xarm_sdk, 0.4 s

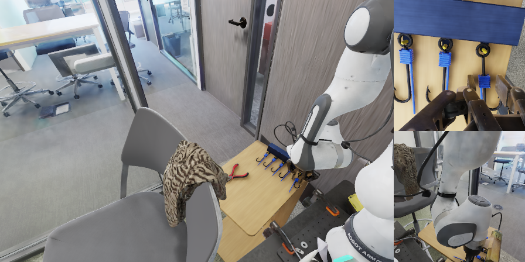R 281 -175 38, 1 4 -100, -98 -19 -2, 32. Camera 70 435 840, 65 -35 -67, -54 -83 -9
arm.set_servo_cartesian([281.0, -174.6, 38.4, -178.8, 2.2, -79.1])
arm.set_gripper_position(310)

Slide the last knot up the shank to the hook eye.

arm.set_servo_cartesian([284.7, -175.6, 37.8, -179.0, 2.6, -78.9])
arm.set_gripper_position(0)
